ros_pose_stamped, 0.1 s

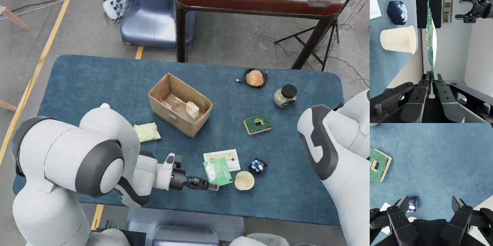R 396 -434 240, 0 1 -100, -64 -77 -1, 70. L 243 -106 129, -10 -99 -4, 0 -4 100, 4. Camera 66 -10 1087, 40 3 -92, 10 -100 1
right_pose: {position: {x: 0.3956, y: -0.4336, z: 0.2399}, orientation: {x: -0.940, y: 0.340, z: 0.001, w: 0.003}}
right_gripper: {position: 0.0701}
left_pose: {position: {x: 0.2427, y: -0.1063, z: 0.1293}, orientation: {x: 0.721, y: -0.035, z: -0.035, w: 0.692}}
left_gripper: {position: 0.0036}

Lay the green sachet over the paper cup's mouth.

right_pose: {position: {x: 0.3957, y: -0.4336, z: 0.2399}, orientation: {x: -0.940, y: 0.340, z: 0.002, w: 0.004}}
right_gripper: {position: 0.0702}
left_pose: {position: {x: 0.2430, y: -0.1433, z: 0.1254}, orientation: {x: 0.721, y: -0.035, z: -0.036, w: 0.691}}
left_gripper: {position: 0.0003}
